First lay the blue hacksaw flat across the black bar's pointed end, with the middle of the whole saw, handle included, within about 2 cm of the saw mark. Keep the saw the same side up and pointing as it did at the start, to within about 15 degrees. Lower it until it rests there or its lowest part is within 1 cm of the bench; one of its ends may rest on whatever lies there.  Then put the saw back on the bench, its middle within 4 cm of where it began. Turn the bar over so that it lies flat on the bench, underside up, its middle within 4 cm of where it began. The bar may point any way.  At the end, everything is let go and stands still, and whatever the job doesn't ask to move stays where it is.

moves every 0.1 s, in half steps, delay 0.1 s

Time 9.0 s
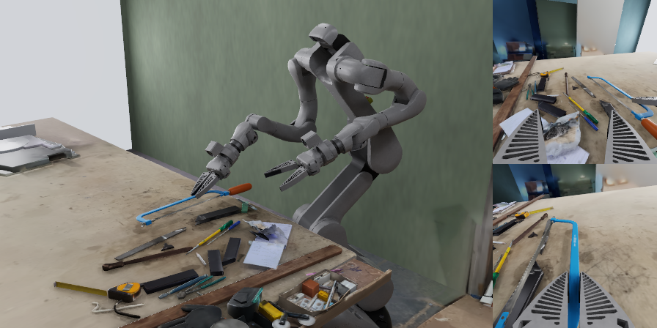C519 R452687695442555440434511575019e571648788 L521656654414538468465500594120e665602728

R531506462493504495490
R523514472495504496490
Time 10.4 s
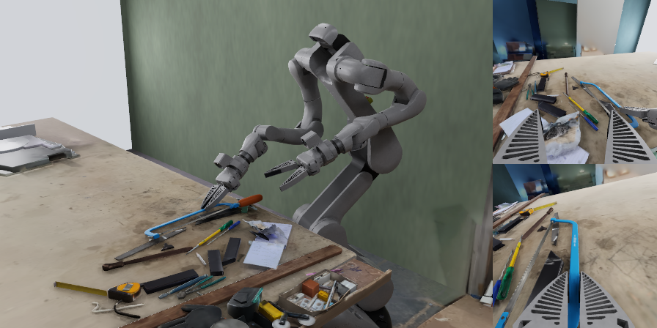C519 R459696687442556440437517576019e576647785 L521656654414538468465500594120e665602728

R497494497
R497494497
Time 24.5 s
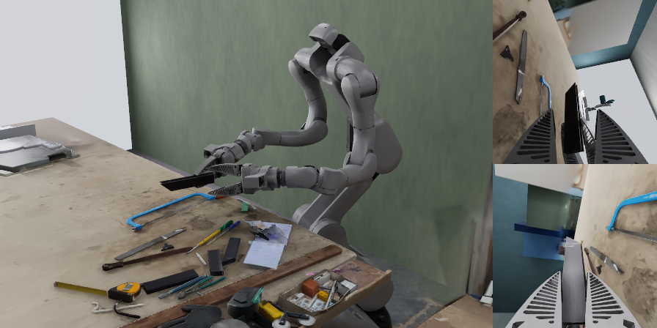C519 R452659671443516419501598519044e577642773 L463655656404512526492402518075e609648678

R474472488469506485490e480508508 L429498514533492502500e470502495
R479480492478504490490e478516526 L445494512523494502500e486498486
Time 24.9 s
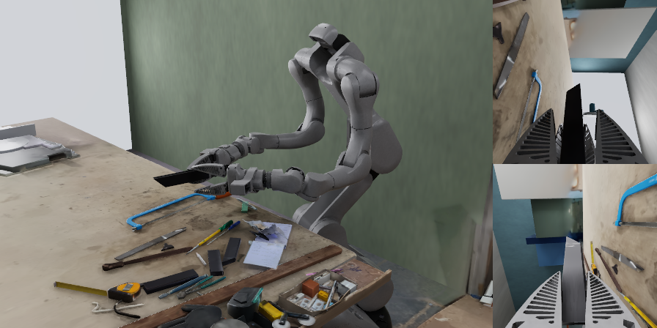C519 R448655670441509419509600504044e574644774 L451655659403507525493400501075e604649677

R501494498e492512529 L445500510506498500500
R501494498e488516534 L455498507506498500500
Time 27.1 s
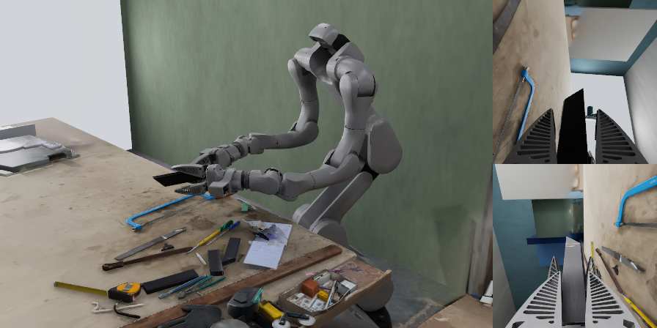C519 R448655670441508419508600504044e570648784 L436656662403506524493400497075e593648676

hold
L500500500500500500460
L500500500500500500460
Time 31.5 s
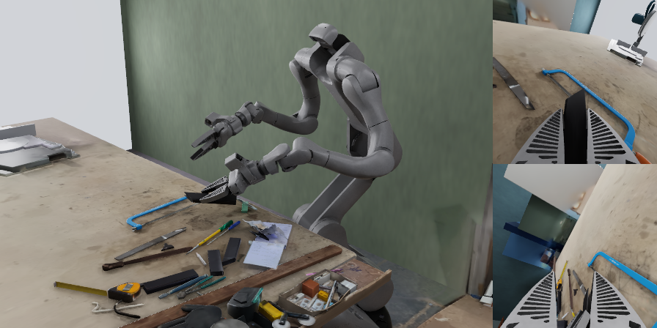C519 R447647713434529431485585550066e572649811 L460681678416552516506480598041e614636653

L520542503469506497490e505494493
L515544501480504497490e504500501
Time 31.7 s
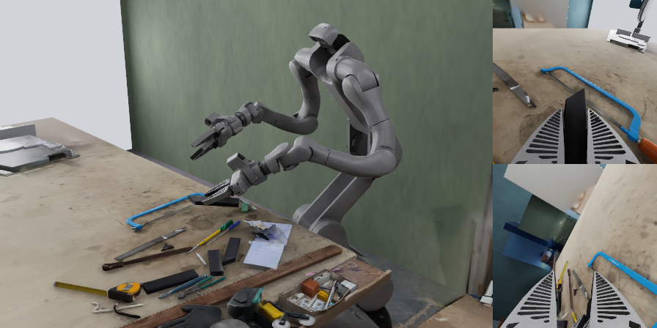C519 R447647713434529431485585550066e572649811 L461685679417554511509492599041e614635652

L515544501486504497490
L510536495488502498490
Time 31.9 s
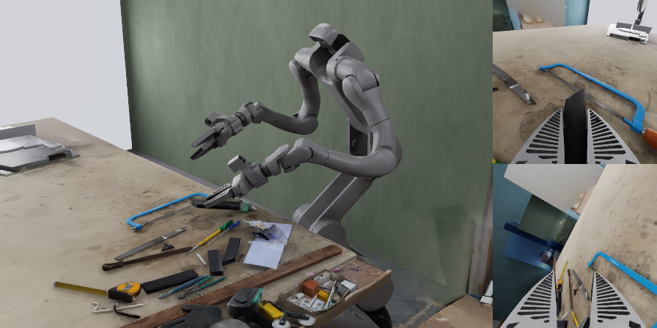C519 R447647713434529431485585550066e572649811 L462688680417555510510497599041e615635652

L507532494492500497490
L503528492
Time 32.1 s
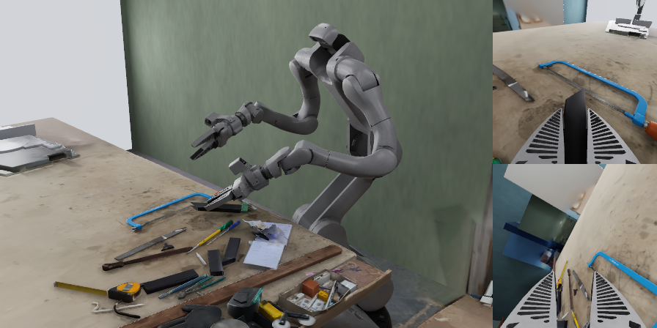C519 R447647713434529431485585550066e572649811 L463691681418556510511499599041e615635651

L502524490
L502520490
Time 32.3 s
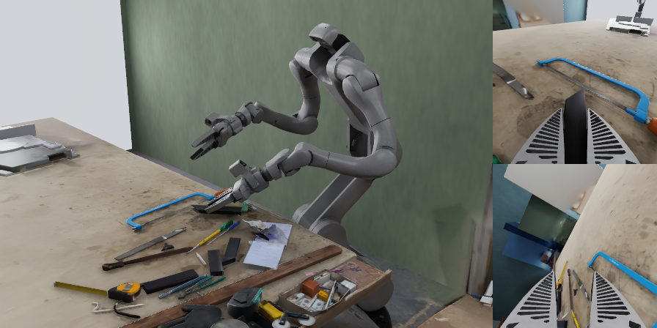C519 R447647713434529431485585550066e572649811 L463693680418556509510499599041e614635652

L503518492
L504516495
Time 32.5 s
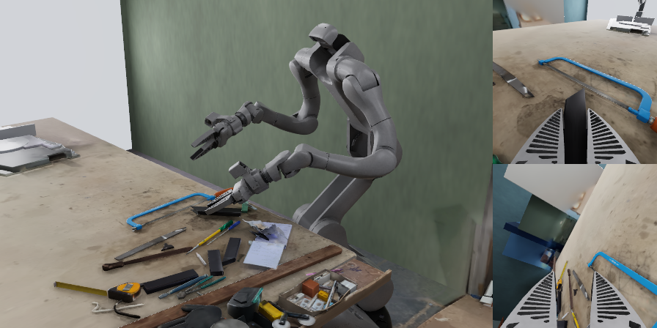C519 R447647713434529431485585550066e572649811 L463694680417556509510499599041e614635652

L504518495
L504518495
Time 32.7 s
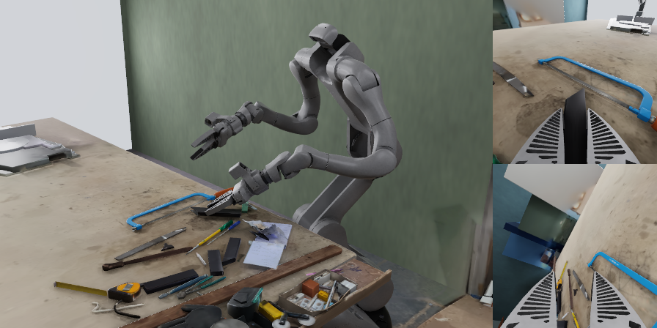C519 R447647713434529431485585550066e572649811 L463695680417556509510499599041e614635652

L505516493
L505512493
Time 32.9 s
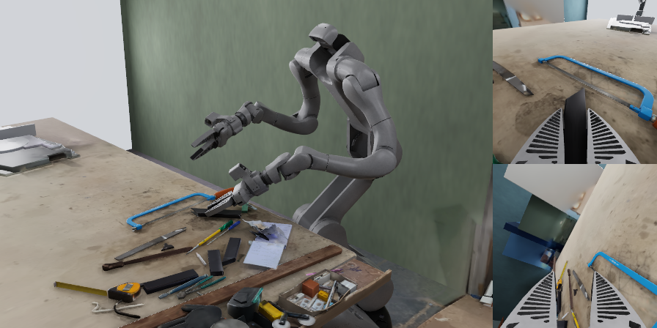C519 R447647713434529431485585550066e572649811 L463696680417556509510499599041e614635652

L504510495
L504508495
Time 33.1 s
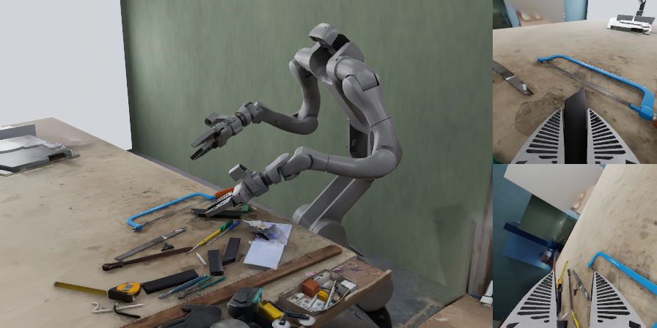C519 R447647713434529431485585550066e572649811 L463696680417556509510499599041e615635652

L502508494
L503506492
L503506492
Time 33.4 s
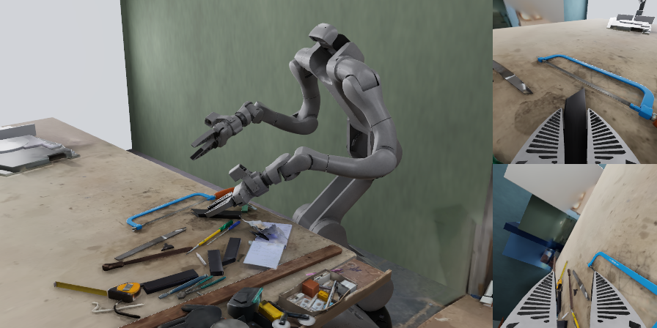C519 R447647713434529431485585550066e572649811 L463697680418556509510499599041e615635652

L501504496
L501504496
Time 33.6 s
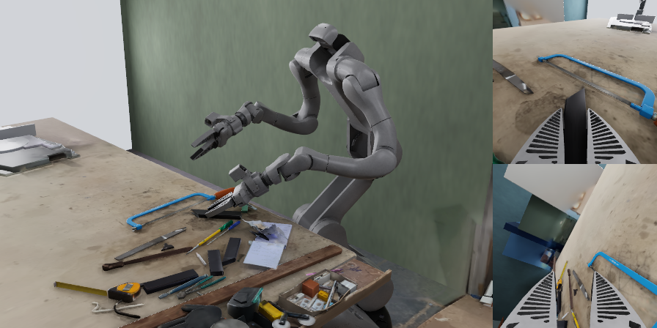C519 R447647713434529431485585550066e572649811 L463697680418556509510499599041e615635652

L501502496
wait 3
L503502499500500500523
L501502498500500500523
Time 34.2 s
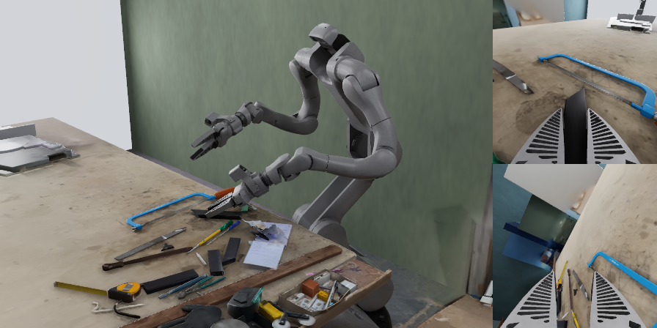C519 R447647713434529431485585550066e572649811 L463697679418556509510500599042e615635652

L500502500500500500521
hold
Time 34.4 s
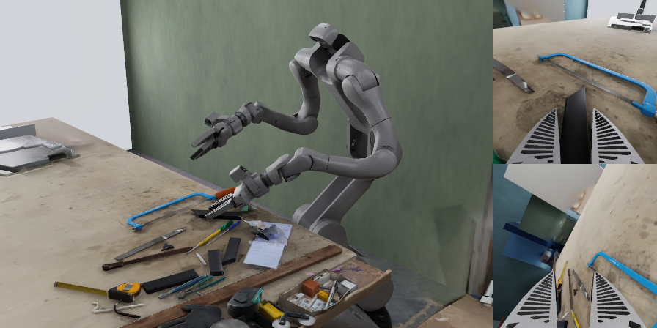C519 R447647713434529431485585550066e572649811 L464698679418556509510500599062e615635652

hold
hold
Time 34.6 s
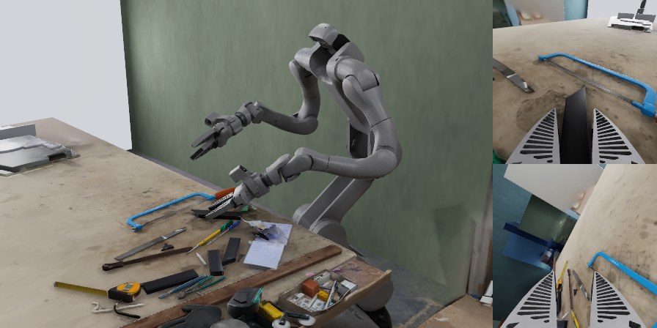C519 R447647713434529431485585550066e572649811 L464698679418556509510500599062e615635652

hold
L502460501
L506424500
L533410503
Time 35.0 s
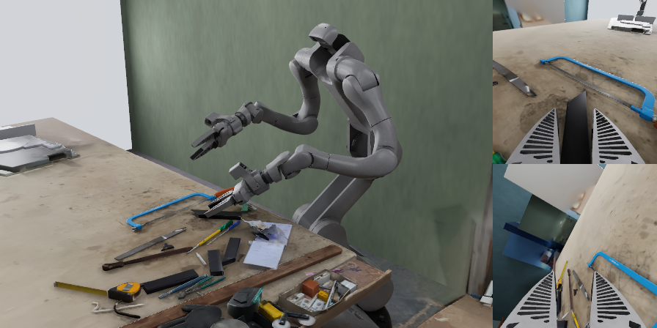C519 R447647713434529431485585550066e572649811 L463689678417555508510500600062e616634651

L557414502
L573422505
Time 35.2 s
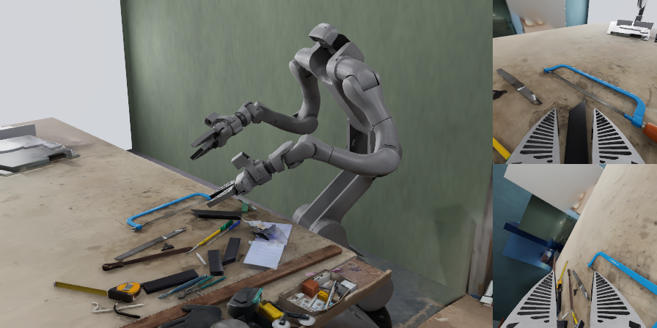C519 R447647713434529431485585550066e572649811 L468679677417555508509500600062e620632651

L577426505
L550462510
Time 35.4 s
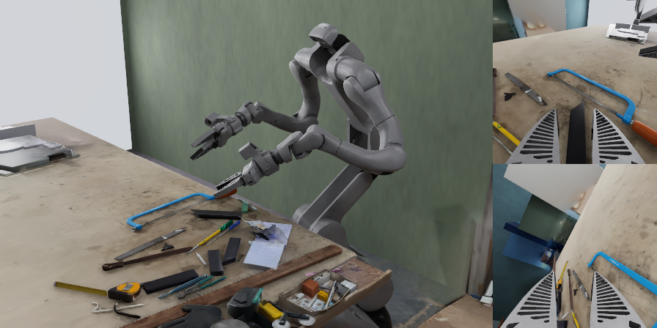C519 R447647713434529431485585550066e572649811 L475670676417555508510500600062e625631651

L521496512
L506504507
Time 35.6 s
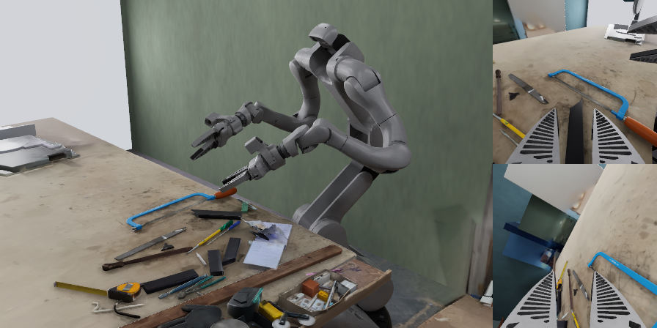C519 R447647713434529431485585550066e572649811 L477670677417556508510500600062e627630651

L502502505
L502502505
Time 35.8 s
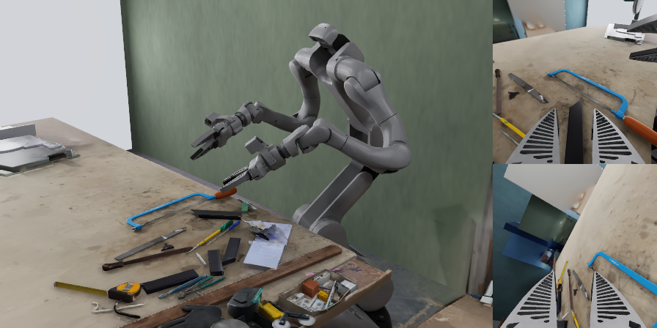C519 R447647713434529431485585550066e572649811 L478670677417556508510500600062e627630652

L502502505
L503500503
hold
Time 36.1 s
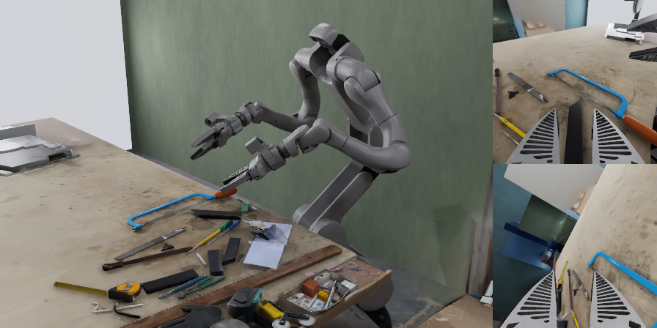C519 R447647713434529431485585550066e572649811 L478670678417556509510500599062e627630652

hold
hold
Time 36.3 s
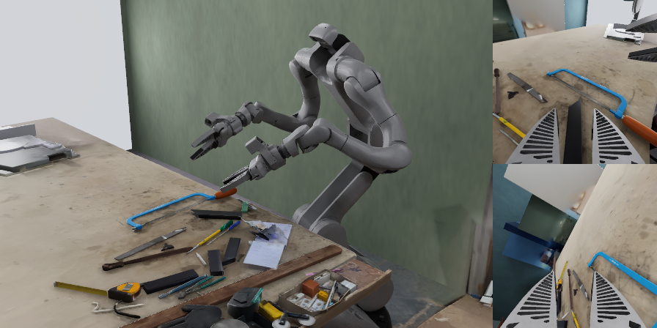C519 R447647713434529431485585550066e572649811 L478670678418556509510500599062e627630652

hold
hold
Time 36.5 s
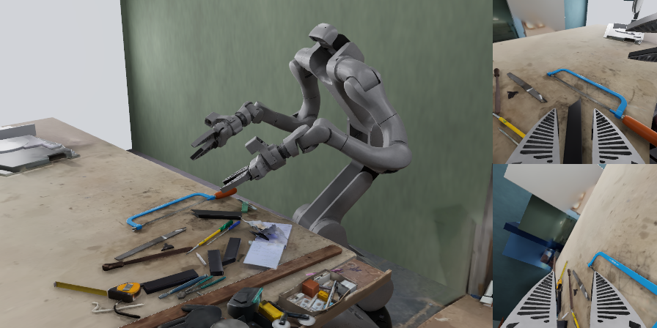C519 R447647713434529431485585550066e572649811 L478670678418556509510500599062e627630652

hold
hold
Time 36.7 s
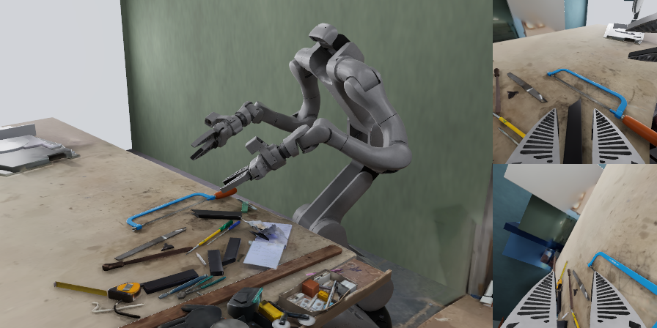C519 R447647713434529431485585550066e572649811 L478670678418556509510500599062e627630652

hold
hold
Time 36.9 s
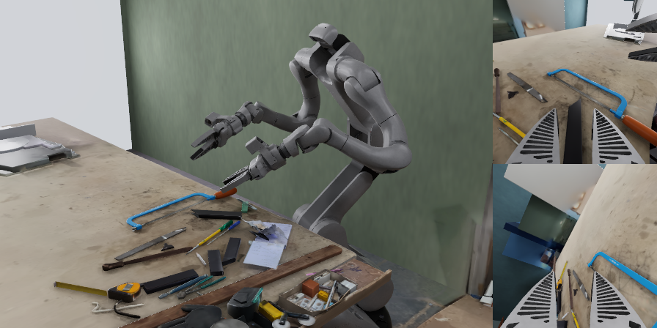C519 R447647713434529431485585550066e572649811 L478670678418556509510500599062e628630652

hold
hold
